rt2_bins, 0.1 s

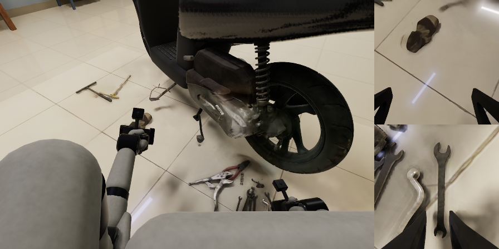R 349 -310 31, 34 7 -94, 15 -99 -2, 25. L 597 275 246, 76 11 -64, 0 -98 -18, 89. Base. Camera 63 61 849, 69 1 -72, 0 -100 -1

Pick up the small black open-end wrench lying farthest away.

0 127 128 140 128 128 128 178 128 128 128 128 128 128 3 128 128 128
